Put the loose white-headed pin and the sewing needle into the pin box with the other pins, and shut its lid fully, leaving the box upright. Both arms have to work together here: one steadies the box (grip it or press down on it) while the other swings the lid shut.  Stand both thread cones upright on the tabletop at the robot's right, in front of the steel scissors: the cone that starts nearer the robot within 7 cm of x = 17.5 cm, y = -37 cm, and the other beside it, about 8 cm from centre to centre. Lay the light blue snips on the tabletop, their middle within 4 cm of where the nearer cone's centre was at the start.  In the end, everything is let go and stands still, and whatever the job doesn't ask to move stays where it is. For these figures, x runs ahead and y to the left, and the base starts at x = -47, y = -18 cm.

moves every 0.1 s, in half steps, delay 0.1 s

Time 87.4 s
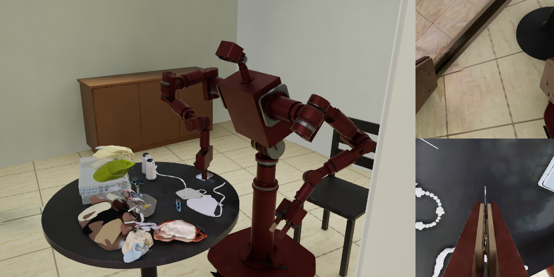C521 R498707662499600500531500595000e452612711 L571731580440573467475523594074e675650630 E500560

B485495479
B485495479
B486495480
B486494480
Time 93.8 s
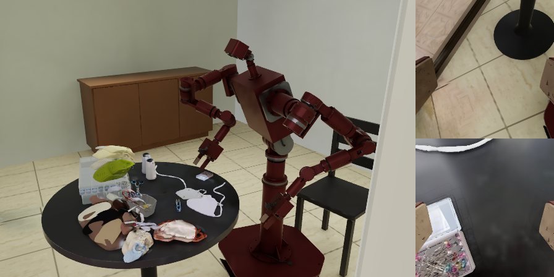C521 R490707694440570462449504586074e473628749 L562731598435573479494523597074e674650627 E500560

R533510488491466520500e511550504
R539504490492472518500e514548502
R541500490491476514500e513542504
R539496492491478510500e509534505
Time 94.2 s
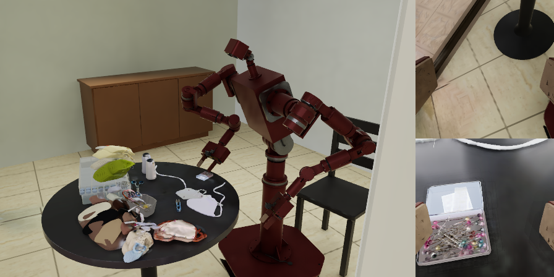C521 R498708692442559444431500572074e476637750 L562731598435573479494523597074e674650627 E500560

R533496496493482508500e507526504
R526496498494488506500e508520503
R516498497495494503500e504512501
R505500497e499504502
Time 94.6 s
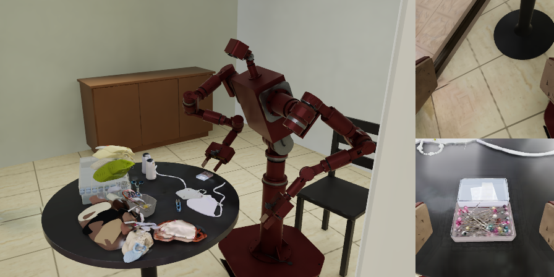C521 R503707691445554436424500565074e477642750 L562731598435573479494523597074e674650627 E500560

hold
hold
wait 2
L499500496e499502497
L496504486503496499500e495510490
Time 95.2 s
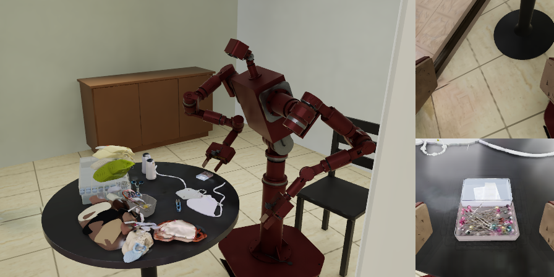C521 R503707691445554436424500565074e477643750 L562732598435573479494522597074e674651626 E500560

L492510472503490497500e490522480
L486512460505488497500e485534470
L481514449508486496500e478540459
L477516442508482494500e470548450
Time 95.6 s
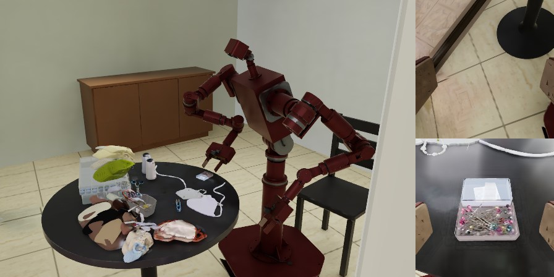C521 R503707691445554436424500565074e477643750 L560735590440576477486518597074e670657620 E500560

L474514439511480493500e464552442
L471512436513480494500e456552435
L466508436513480492500e450552429
L466500438516480489500e441550424
